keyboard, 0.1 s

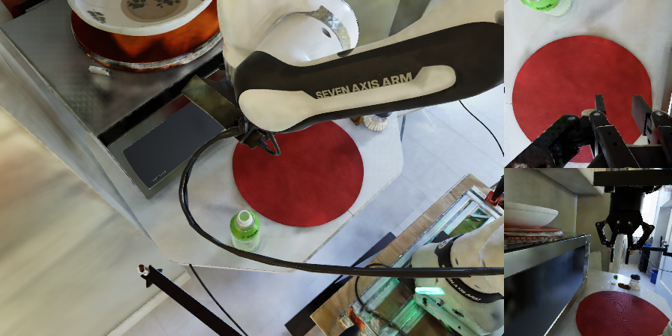R 5 558 364, 1 100 0, -71 1 71, 33. Camera 826, 0 89 45, 100 0 0

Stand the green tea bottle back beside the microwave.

> a3 f2 s12 z9
